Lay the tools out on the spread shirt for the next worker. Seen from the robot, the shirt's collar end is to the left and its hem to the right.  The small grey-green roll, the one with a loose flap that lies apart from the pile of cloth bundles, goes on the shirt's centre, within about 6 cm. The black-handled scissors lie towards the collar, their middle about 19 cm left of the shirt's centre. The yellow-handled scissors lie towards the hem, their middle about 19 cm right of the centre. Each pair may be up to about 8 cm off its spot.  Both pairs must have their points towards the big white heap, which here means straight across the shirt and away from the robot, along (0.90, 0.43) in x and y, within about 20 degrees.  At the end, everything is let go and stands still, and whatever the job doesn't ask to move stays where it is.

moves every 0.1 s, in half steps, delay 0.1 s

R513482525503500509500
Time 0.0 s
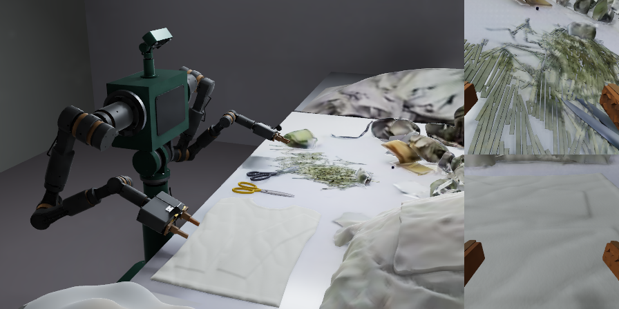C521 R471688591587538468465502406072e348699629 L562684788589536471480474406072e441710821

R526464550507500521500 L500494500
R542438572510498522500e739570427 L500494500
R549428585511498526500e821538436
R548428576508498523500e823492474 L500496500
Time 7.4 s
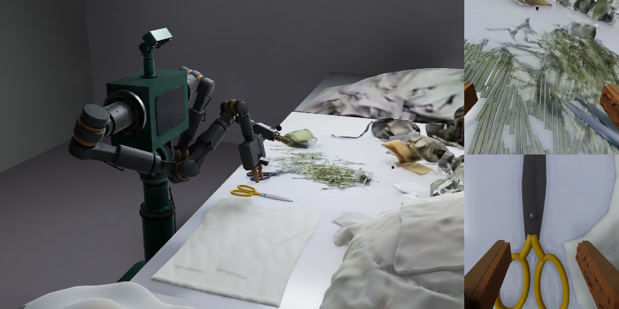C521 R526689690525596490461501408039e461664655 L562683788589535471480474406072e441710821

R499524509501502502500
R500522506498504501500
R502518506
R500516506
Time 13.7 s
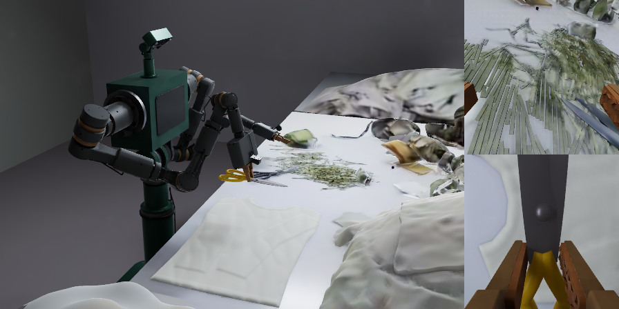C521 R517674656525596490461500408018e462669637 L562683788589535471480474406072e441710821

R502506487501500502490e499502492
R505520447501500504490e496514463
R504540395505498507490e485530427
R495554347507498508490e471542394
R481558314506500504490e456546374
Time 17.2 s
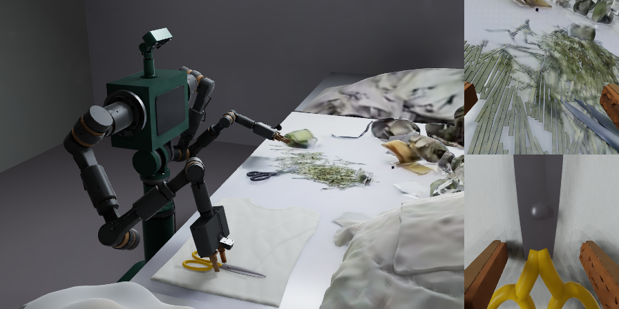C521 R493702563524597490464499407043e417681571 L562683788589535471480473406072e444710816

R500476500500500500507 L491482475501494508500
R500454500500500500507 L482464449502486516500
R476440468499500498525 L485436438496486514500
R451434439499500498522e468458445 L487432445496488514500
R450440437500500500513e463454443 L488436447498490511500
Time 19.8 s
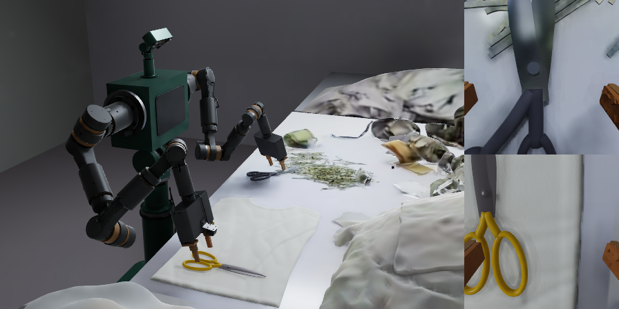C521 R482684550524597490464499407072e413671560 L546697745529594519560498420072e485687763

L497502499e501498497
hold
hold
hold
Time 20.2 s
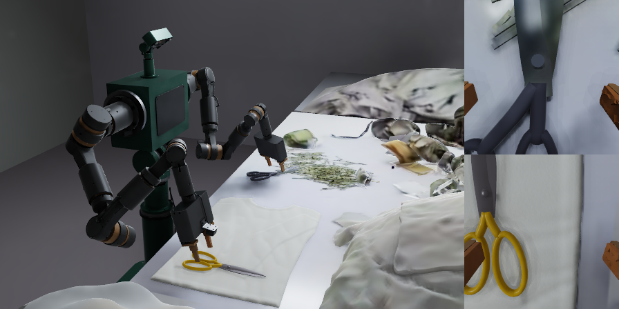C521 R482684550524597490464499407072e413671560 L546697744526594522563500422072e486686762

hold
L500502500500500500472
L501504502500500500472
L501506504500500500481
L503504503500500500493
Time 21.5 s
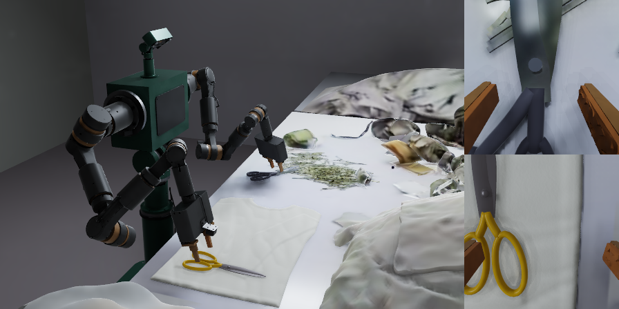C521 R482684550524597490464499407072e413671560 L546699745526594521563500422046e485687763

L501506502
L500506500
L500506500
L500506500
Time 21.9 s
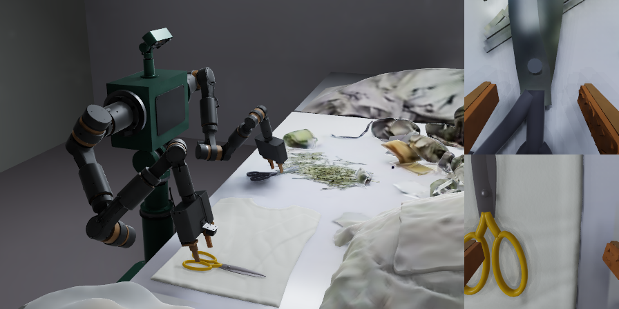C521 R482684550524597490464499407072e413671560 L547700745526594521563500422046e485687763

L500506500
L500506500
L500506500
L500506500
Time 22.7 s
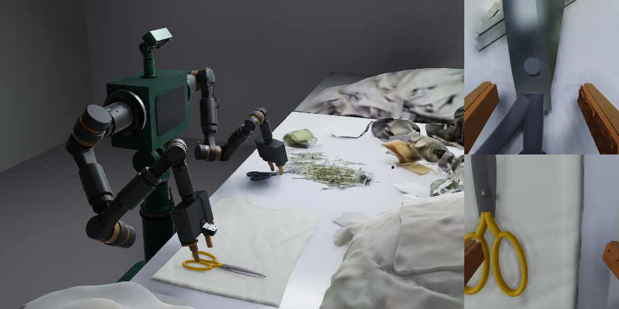C521 R482684550524597490464499407072e413671560 L547702745526594521563500422046e484688764

L498508501
L500506500
L500504500
L500506500
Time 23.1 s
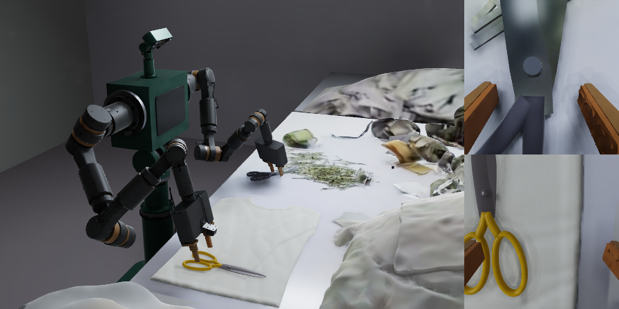C521 R482684550524597490464499407072e413671560 L547704745526594521563500422046e483689764

L500506500
L500506500
L500506500
L500500500
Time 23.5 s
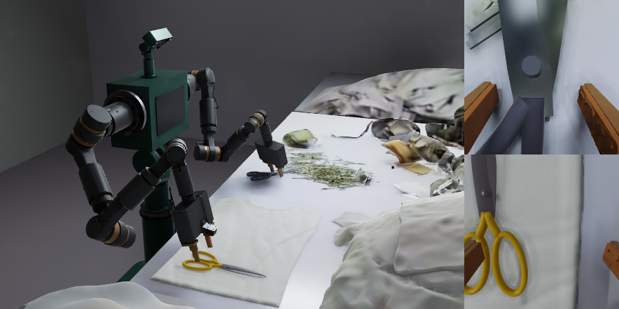C521 R482684550524597490464499407072e413671560 L546704745526594521563500422046e483689765

L500500500
L500500500
L498498501
L498496501
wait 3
L500500500500500500460
L500500500500500500460
L500500500500500500463
L500500500500500500475
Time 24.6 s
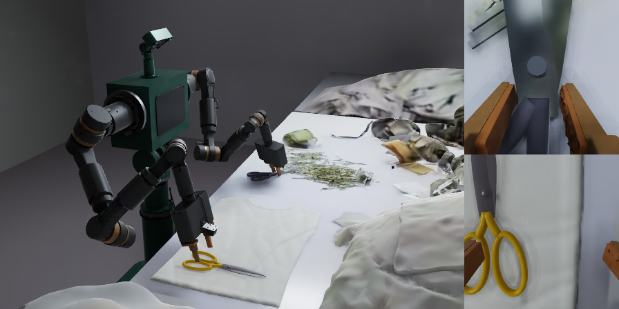C521 R482684550524597490464499407072e413671560 L546704745526594521563500422025e483689765

L500500500500500500477
L500500500500500500478
L500500500500500500478
L500478500
L500456500
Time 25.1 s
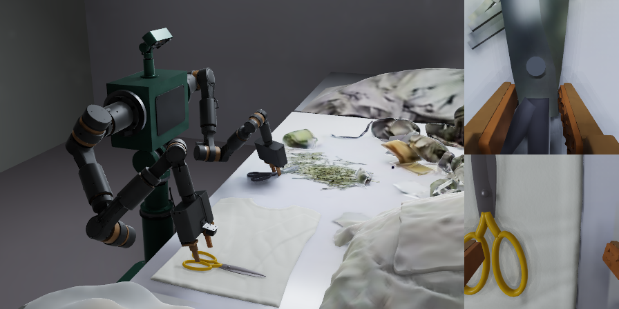C521 R482684550524597490464499407072e413671560 L546704746525594522563502422023e484688763

L494442460499516498490
L484436417497532499490
L484440417497532499490
L486450429497528499490
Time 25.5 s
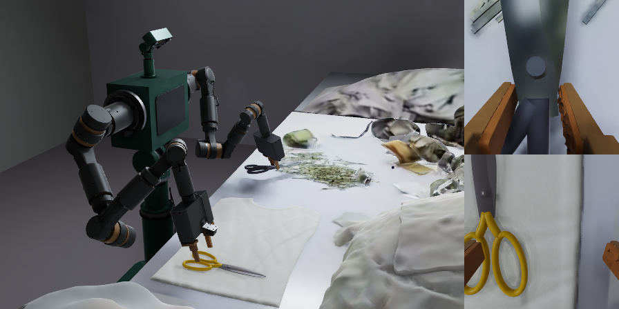C521 R482684550524597490464499407072e413671560 L544693735528594517551500414023e486683758

L492472460497514499490
L499490490
hold
hold
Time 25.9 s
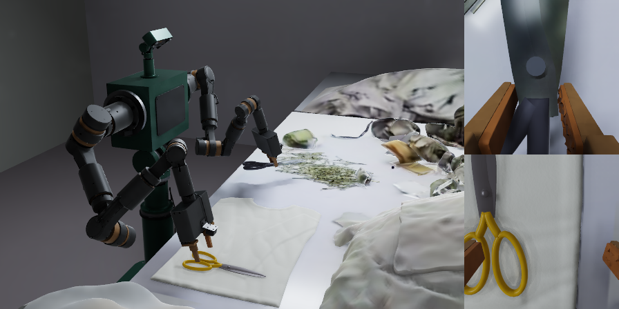C521 R482684550524597490464499407072e413671560 L542687728530594513543498410023e486679754

hold
L502498489500504500490e502496499
L509492452499516496490e508488493
L513484409497528491490e514476487
L508480372498538488490e521466480
L497480346499544490490e525454474
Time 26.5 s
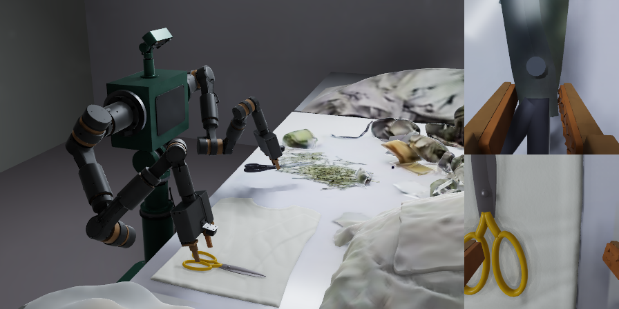C521 R482684550524597490464499407072e413671560 L544686710537593505525495403023e489674752

L481486331497548491490e525444470
L464496330497550492490e524440471
L450510344501546497490e521436469
L444524369503536501490e517434471
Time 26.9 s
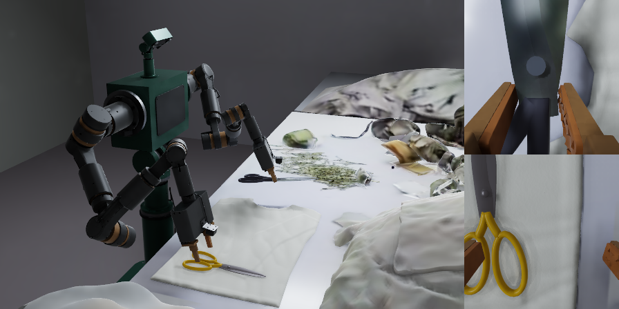C521 R482684550524597490464499407072e413671560 L538686678540591490492493401023e493664746

L447528391503530503490e516434473
L457536420504522505490e510438475
L467532442502514506490e508444480
L477528464502506506490e503454484
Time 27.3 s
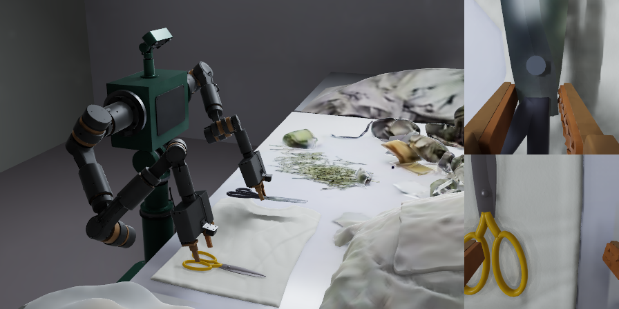C521 R482684550524597490464499407072e413671560 L526694655532593484472493404023e496650740

L490520476503502503490e500464487
L495510487e499478492
L498502494e501492497
hold
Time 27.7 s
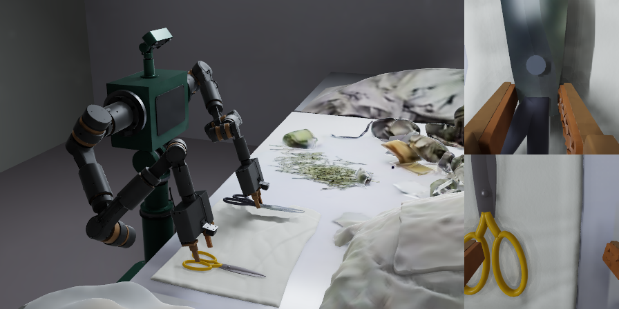C521 R482684550524597490464499407072e413671560 L524697651530594485471494405023e496644738

hold
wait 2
L500508500
L500514500
L500516500
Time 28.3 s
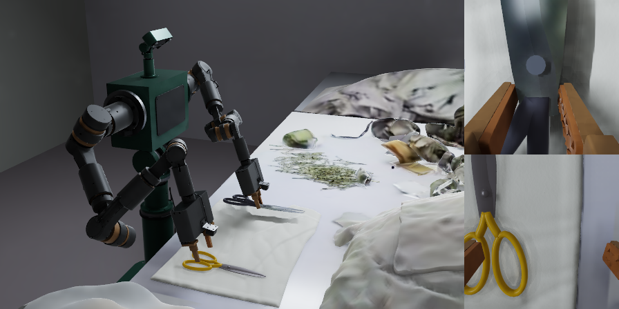C521 R482684550524597490464499407072e413671560 L525697651531594484471494405023e496644738

L501516502e478528499
L501514502e473530497
L491514499
L496508499
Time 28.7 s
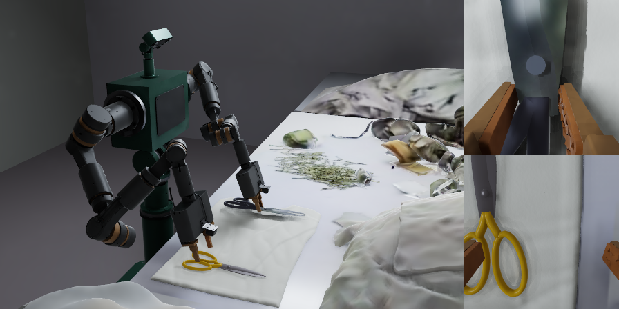C521 R482684550524597490464499407072e413671560 L525700651531594485471494405023e493648738

L500506500
L500504500500502500521e487512498
L500500500500500500521e487512498
L496502499499500503516
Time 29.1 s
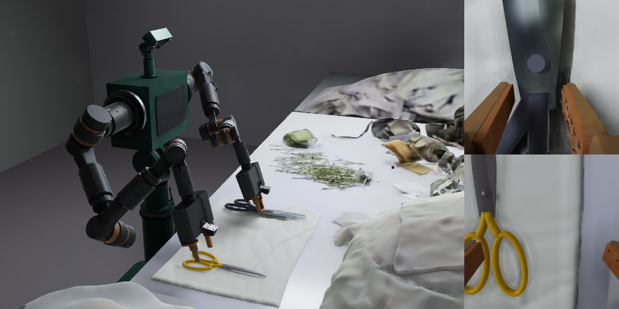C521 R482684550524597490464499407072e413671560 L525701651532593484470494405033e492649738

L500502500498500501505
hold
hold
hold
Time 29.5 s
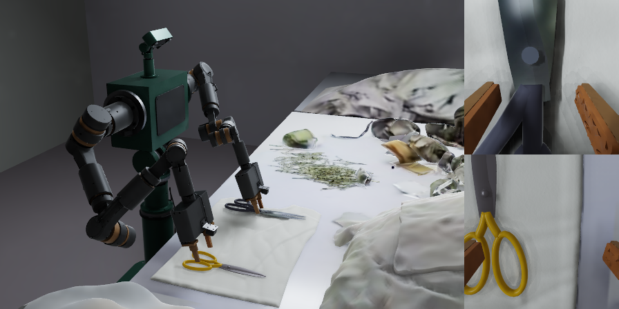C521 R482684550524597490464499407072e413671560 L525701651531594483470493405043e491649738

L500476500500500500507
L500454500500500500507
L533442522493512492525
L566434545484524484522
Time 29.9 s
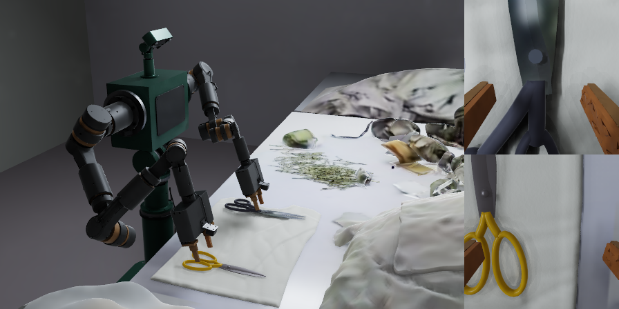C521 R482684550524597490464499407072e413671560 L526694651532593482468492406054e493650739

L583442562483524483514e552576569
L580440559483524483500e541562564
L575440556481524483500
L577436558483524483500
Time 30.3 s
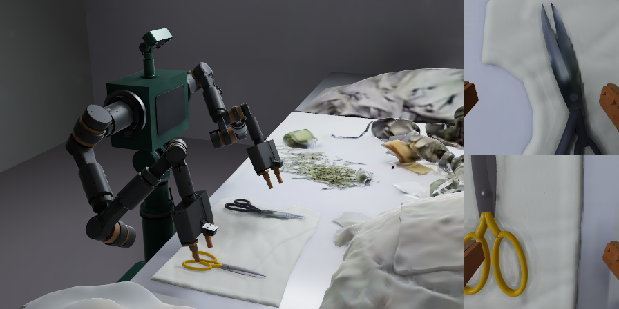C521 R482684550524597490464499407072e413671560 L541679662538585463449487415072e504662752

L580438559483524483500
L581440561483524481500
L581436561483524481500
L578438560483524483500
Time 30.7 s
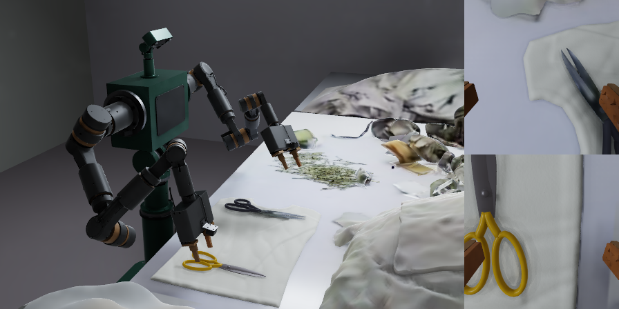C521 R482684550524597490464499407072e413671560 L559665676539573443429484431072e517667770

L578436560483524483500
L581434561483524483500
L578436560483524483500
L581434561483522483500
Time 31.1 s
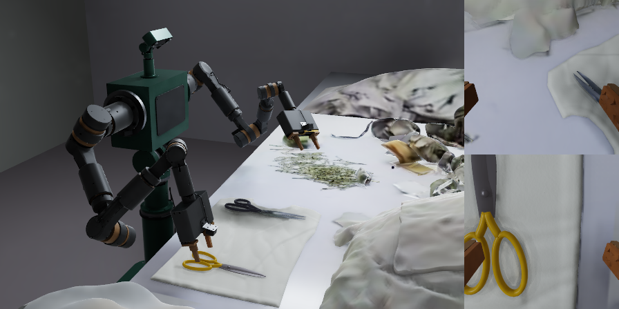C521 R482684550524597490464499407072e413671560 L573653686535561429416486447072e526666784

L570440556486520484500
L561450548487516486500
L535474526493508492500
L510496509
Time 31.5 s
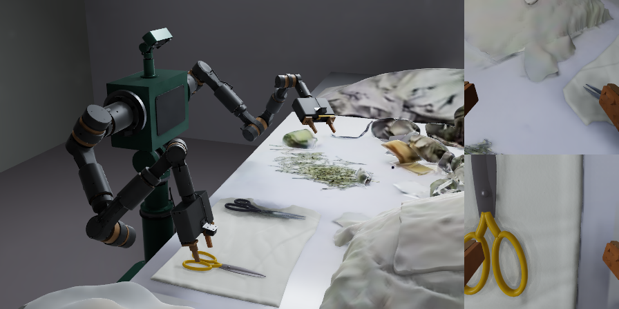C521 R482684550524597490464499407072e413671560 L588641697530548418408491461072e532663796

hold
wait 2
L505504502e500498500
L523516505503500501500e503496503
L544534512507502502500e506490506
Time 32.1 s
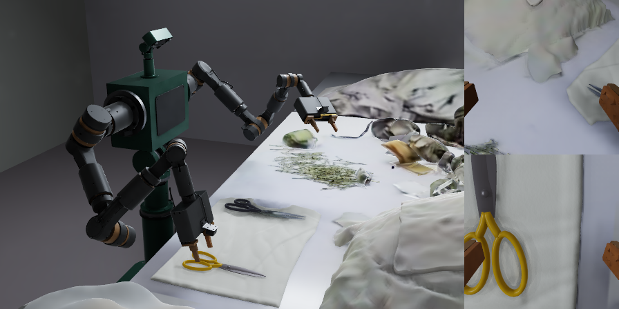C521 R482684550524597490464499407072e413671560 L588642696530549418408491461072e532662797

L563548522506502500500e508490512
L579558532506500500500e508488516
L589570541507500502500e510484518
L592574551e510482518
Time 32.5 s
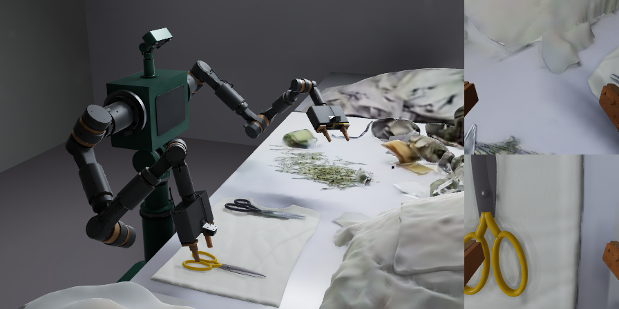C521 R482684550524597490464499407072e413671560 L605656702528554420407493463072e534659800

L596580562501498504500e511480519
L590582570e513478519
L581578575501496504500e511478519
L574576578499492503500e511480519
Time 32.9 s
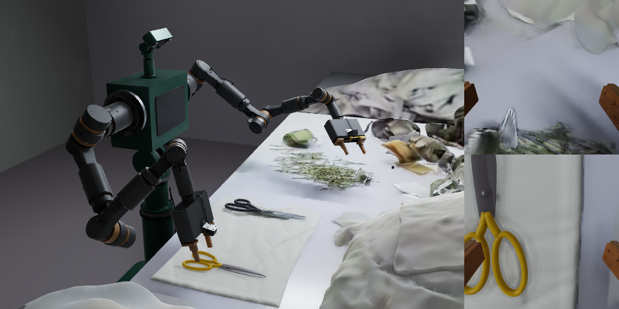C521 R482684550524597490464499407072e413671560 L622671714527555421408492463072e536656804

L562568574496492501500e507486519
L552566569497492503500e508484516
L539554558499492503500e507488513
L527538546498492501500e503494509
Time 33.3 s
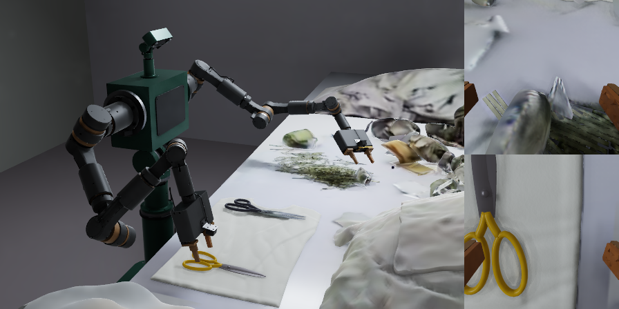C521 R482684550524597490464499407072e413671560 L635686729531553421410489458072e538652807

L514522527e501500508
L505508509e501498504
hold
hold
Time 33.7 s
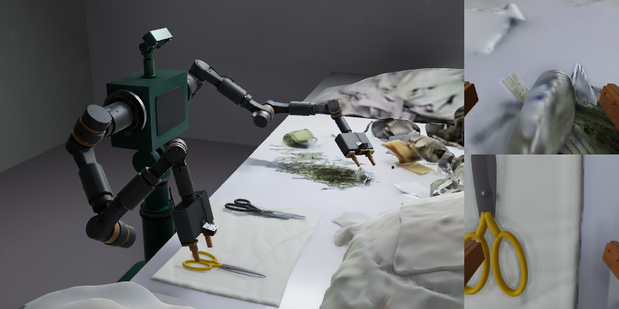C521 R482684550524597490464499407072e413671560 L637690734533553422411489455072e538651808

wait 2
L498510501
L497520499
L497520497
L497520497
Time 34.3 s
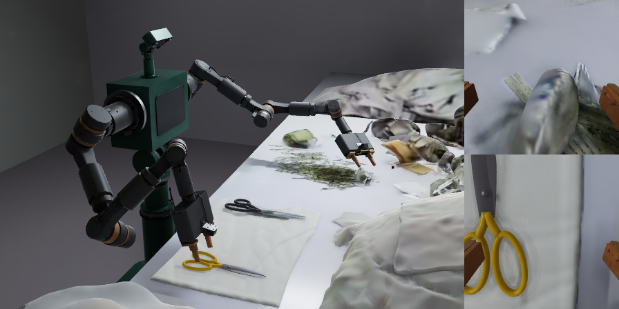C521 R482684550524597490464499407072e413671560 L638691734533553422411490455072e538651808

L497516497
L497514499
L499514498
L500512500
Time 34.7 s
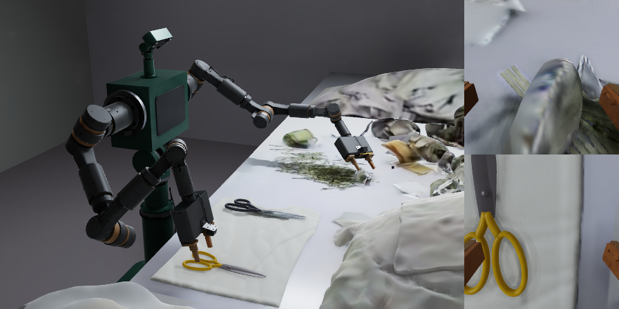C521 R482684550524597490464499407072e413671560 L637694734533553422411490455072e538652808

L499508498e496510501
L499510498e496510501
L498510501e496512501
L498506501e494512502
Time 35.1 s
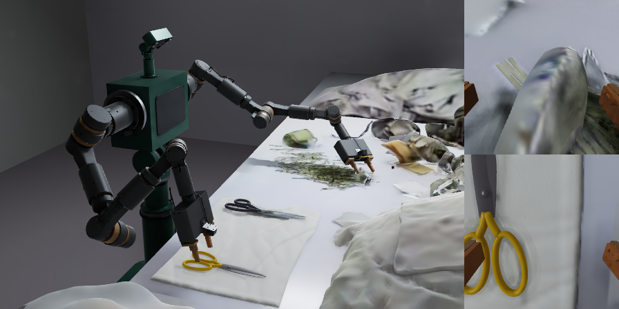C521 R482684550524597490464499407072e413671560 L637697734533553422411489455072e538653807

L499504498
L499506498
L500506500e497510503
L500506500
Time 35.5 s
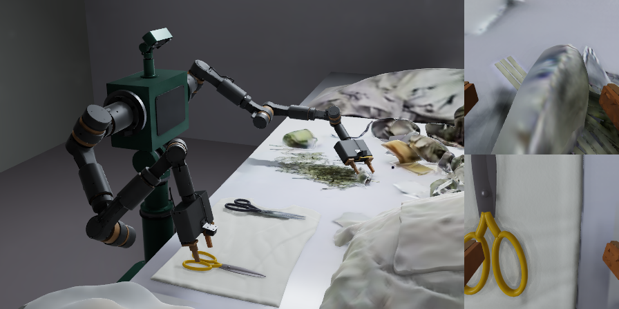C521 R482684550524597490464499407072e413671560 L637698734533553422411490455072e538653807

L500504500e497510503
L498506501e495512504
L498504501e496512501
L500504500
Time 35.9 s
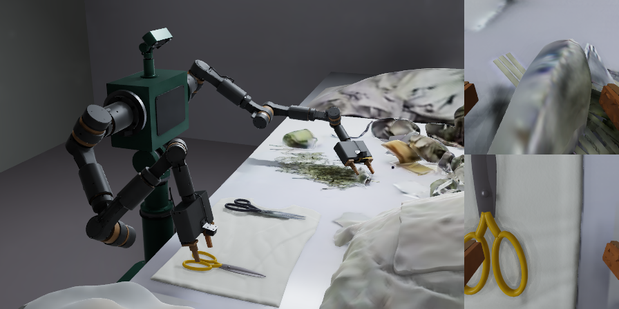C521 R482684550524597490464499407072e413671560 L637699734534553422411490455072e538653807

L499504498
L499504498e497508503
L500506500
L501504502
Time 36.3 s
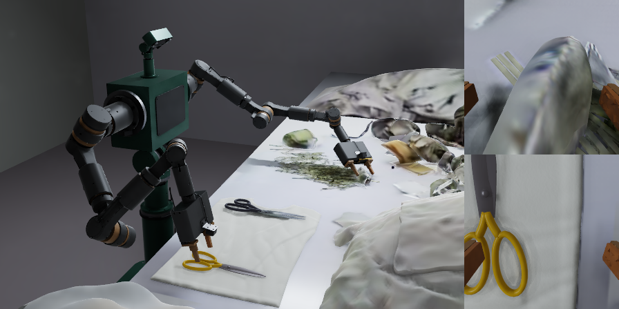C521 R482684550524597490464499407072e413671560 L637700733533552422411489455072e538653807

L500504500e496510501
L500504500e496510501
L500502500500498500460e497510503
L500500500500498500460e495512504
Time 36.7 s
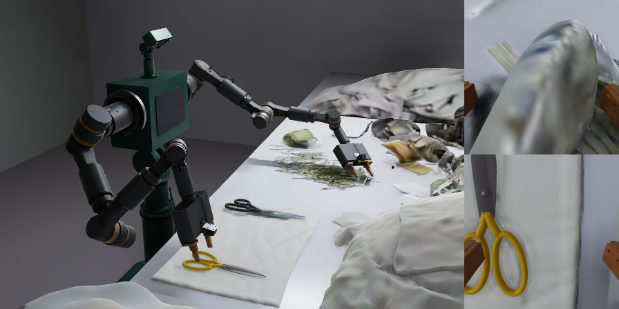C521 R482684550524597490464499407072e413671560 L637701733533553422411489455067e538653807

L498504501500500500460
L500502500500500500460
L501502504500500500460
L501500502500500500463
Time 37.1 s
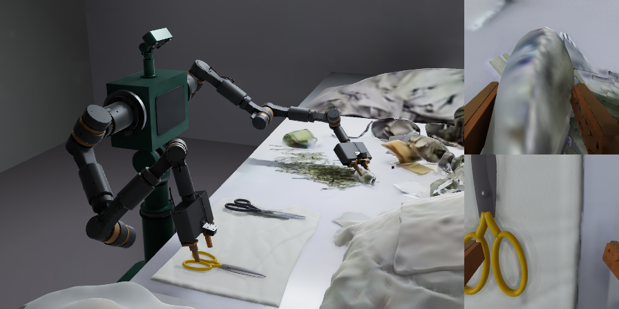C521 R482684550524597490464499407072e413671560 L637700732534551421412489454038e537654807

L501500502502500499463
L498500501500500500463
hold
hold
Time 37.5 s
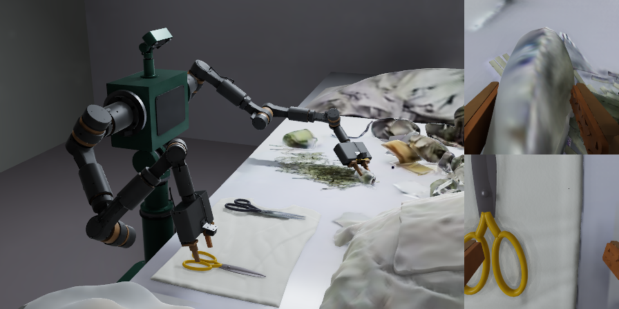C521 R482684550524597490464499407072e413671560 L637699732534551421412489454037e537654807

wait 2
L500478500
L500456500
L477434476
L454420453
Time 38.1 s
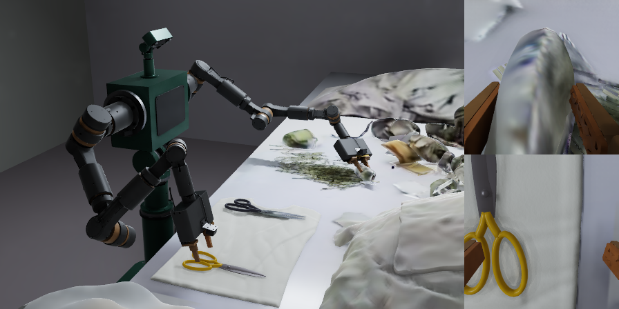C521 R482684550524597490464499407072e413671560 L636693732534552422412489454037e537655808

L443420446
L445418447
L445416445
L444414443
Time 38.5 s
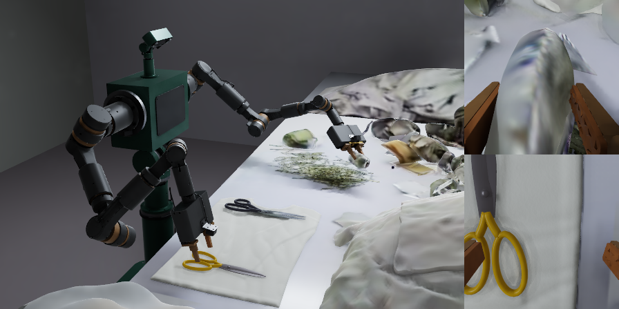C521 R482684550524597490464499407072e413671560 L625676722534552422412489454037e534662809

L444412443
L444412443
L445414445
L444412443
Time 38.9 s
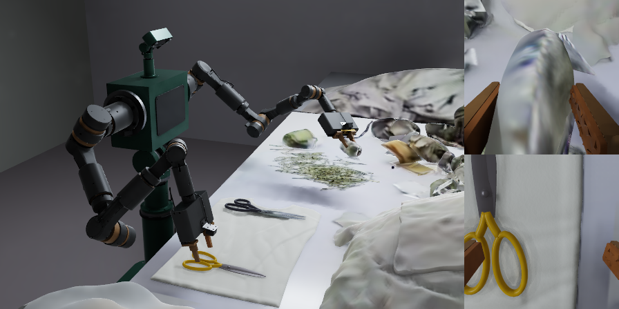C521 R482684550524597490464499407072e413671560 L612657709534553422412489454037e534659803

L444408443
L447410444
L451420449
L457430456
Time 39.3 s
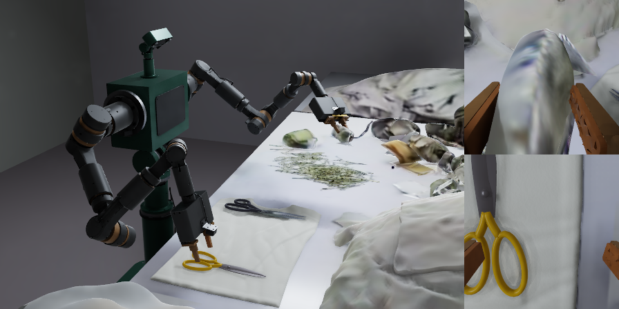C521 R482684550524597490464499407072e413671560 L601639697534553422412489454037e536653795

L477462476
L491486493
L498496501
hold
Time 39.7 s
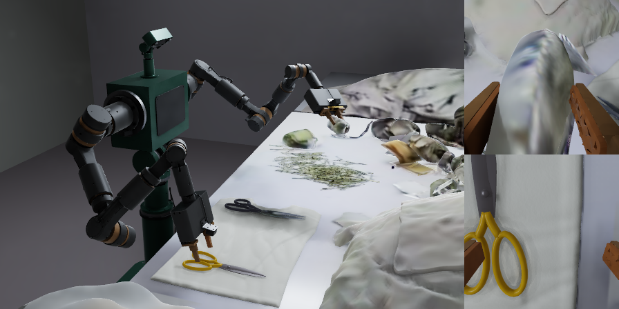C521 R482684550524597490464499407072e413671560 L598633693534552422411490455037e536650790

hold
L492524477501500502490e493508487
L469586411505500509490e475526452
L423658334510500516490e447544408
L361702278510504516490e417556377
L398624360505506509490e443534422
